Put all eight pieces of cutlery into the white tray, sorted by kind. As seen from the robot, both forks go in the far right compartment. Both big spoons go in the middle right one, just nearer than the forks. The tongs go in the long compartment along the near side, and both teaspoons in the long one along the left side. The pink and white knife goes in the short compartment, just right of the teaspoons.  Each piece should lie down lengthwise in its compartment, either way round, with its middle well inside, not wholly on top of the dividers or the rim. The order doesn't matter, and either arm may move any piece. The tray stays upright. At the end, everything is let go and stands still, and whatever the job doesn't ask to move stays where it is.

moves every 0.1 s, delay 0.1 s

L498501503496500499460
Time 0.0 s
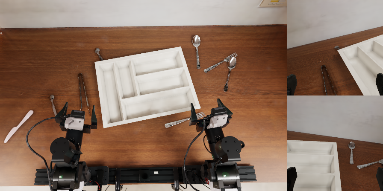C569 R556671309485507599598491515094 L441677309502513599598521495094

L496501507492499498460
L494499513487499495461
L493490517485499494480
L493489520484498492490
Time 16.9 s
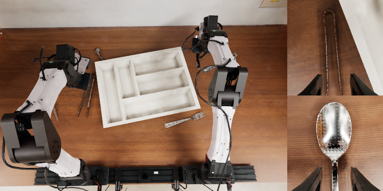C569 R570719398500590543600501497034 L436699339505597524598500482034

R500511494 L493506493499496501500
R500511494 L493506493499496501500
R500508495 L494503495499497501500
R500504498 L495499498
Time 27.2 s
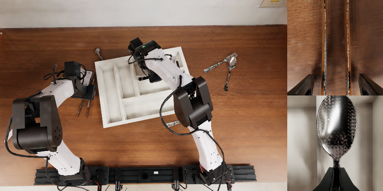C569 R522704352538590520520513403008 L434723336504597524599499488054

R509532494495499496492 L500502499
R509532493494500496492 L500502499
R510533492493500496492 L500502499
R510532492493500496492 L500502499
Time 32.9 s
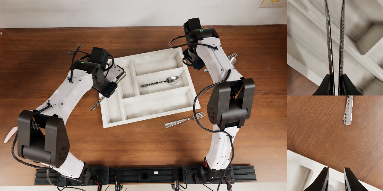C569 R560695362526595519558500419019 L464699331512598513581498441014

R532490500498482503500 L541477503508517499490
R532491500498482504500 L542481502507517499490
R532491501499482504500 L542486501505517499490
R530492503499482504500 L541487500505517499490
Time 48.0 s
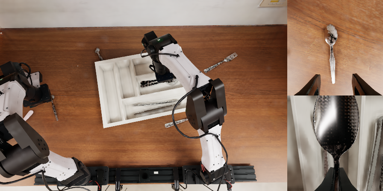C569 R524699345517598504519501402006 L395701321494598518594500534037

R503534494497498499495 L504540485494497496500
R503532494496498498495 L506541486493498495500
R503531495496498498495 L507538488494499496500
R503532495496498498495 L508538488493500496500
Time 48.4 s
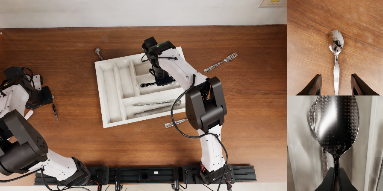C569 R524707345516598506519503402006 L393708322492598520593500537036

R504533494495498498495 L509536486493500496500
R504533493495498498495 L508532488494500496500
R504532493495499497495 L509529487494500496500
R505532492494499497495 L509528487494500496500
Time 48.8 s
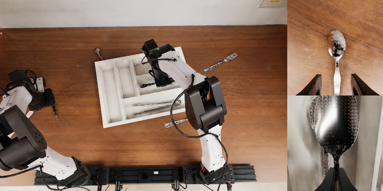C569 R524710346516598508519504402006 L393714322492598519593500537036

R504532493494499497495 L509528487494500496500
R504532493494499497495 L509528487494500496500
R505531492494499497495 L509527487493500496500
R505528492494499497495 L509524487493500496500
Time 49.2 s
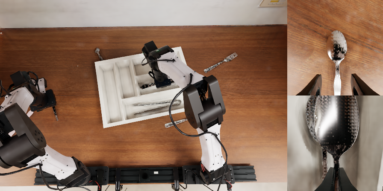C569 R523713346516598507519504402006 L393717322492598519593500537036

R505525492495499498495 L508521487494500496500
R504523493495499498495 L508519488495500497500
R505522492495499498495 L509518488495500496500
R505520493495499498495 L509518487494500496500
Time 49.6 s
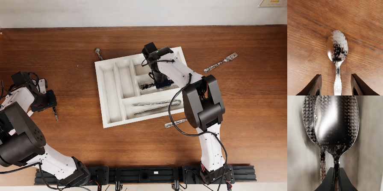C569 R524715346516598507519504402006 L393718322492598519593501537036

R505520493495499498495 L509518487494500496500
R504517494495499498495 L508515489495500497500
R503512496497499499495 L505509493497500498500
R501505499 L502503497
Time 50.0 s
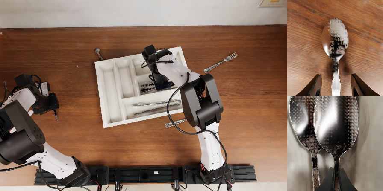C569 R524718344517598504520500402006 L394722319494599515593500537036

R501501500
hold
hold
R500500500500501500514 L501501500500500500465
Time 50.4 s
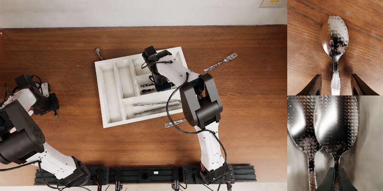C569 R525720343518598503521499402006 L395722318495599514593499537036

R499499500500501500514 L500501500500500500465
R500499500500501500511 L500500500500500500488
L500500500500500500492
L500500500500500500492
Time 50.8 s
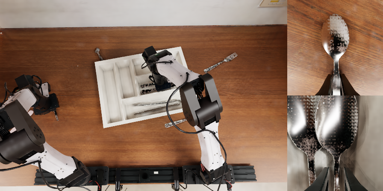C569 R525720343518598503521499402018 L395723318495599514593499537010

L500500500500500500492
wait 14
R495485509504500502500 L496491506502500501492
R491471516507500504500 L493482512505500503492
R496450515507498503500 L492461515506501504492
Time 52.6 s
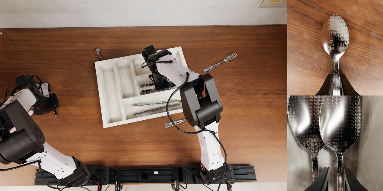C569 R524719344517598504521500402018 L395723318495599514593499537010

R503434509506497501500 L492439518507502505492
R522432515506495500500 L501424525509503506492
R537433526509493500500 L511419531511504507492
R549450528509493499500 L523437531509504505492
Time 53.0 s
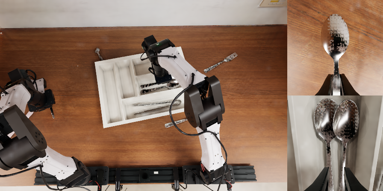C569 R525704348516598507522503403018 L395710319495599513593500536010

R551466524507492497500 L530455529508504503492
R545476519505491496500 L531466526507502502492
R531479514504491497500 L523470520506501502492
R532479516505492497500 L524470522507500503492
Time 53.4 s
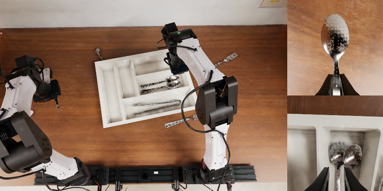C569 R540697355517598510525505403018 L406701325496599514595499531010

R535479519506492497500 L526471524508501503492
R542481521506493496500 L533472526507501503492
R535482517505494496500 L526474521507501502492
R535486516504493496500 L526477521507500502492
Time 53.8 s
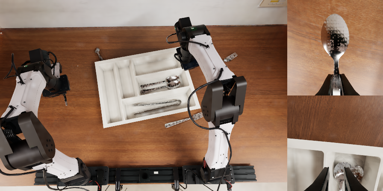C569 R551695360518598513529507404018 L415698330496599515596499529010

R536490517503492496500 L529481520505500501492
R542493518502492495500 L536482523505501501492
R535497515501493495500 L528484520504501500492
R535503514500493495500 L528491518
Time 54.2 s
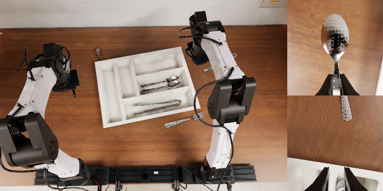C569 R563692365519597517532510406018 L425695335496598518596499527010

R536506514499493495500 L531494518501500500492
R542506516499493495500 L538495520501501500492
R535505513499494496500 L530493518
R535506513499493496500 L529494518502500501492
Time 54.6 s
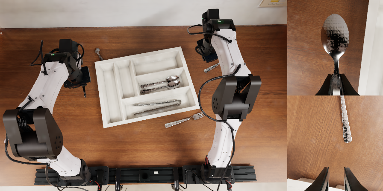C569 R574694369521596517535509407018 L436696338497599516597499525010

R536506515499492496500 L531494519502501501492
R539507516499492496500 L536496520
R534507512498493497500 L530495516502501500492
R528508509498494497500 L525495515501500500492
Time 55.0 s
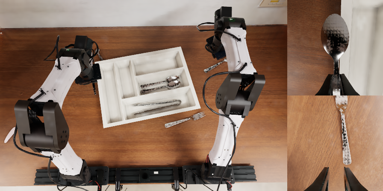C569 R584695374522596518539508408018 L444698342497599515597500523010

R522508507498494498500 L522494515
R520508506498494498500 L522495514502501501492
R519508504498495498500 L520495512
R516507503498495499500 L517494511
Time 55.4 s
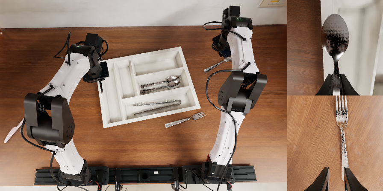C569 R593698377524595519542507410018 L452699345497599513598500522010

R513505503498496499500 L514493511
R511505503498496499500 L513493510
R510505502498497499500 L512493510502501500492
R510505501498497500500 L512493509
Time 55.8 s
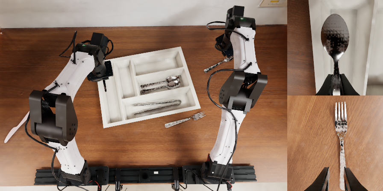C569 R596699379525595519544507411018 L455700346496599513598501522010

R511505501498497500500 L513493510
R509505500498497500500 L512492508503502500492
R505504499499497500500 L509492507503502500492
R502503499 L506492506
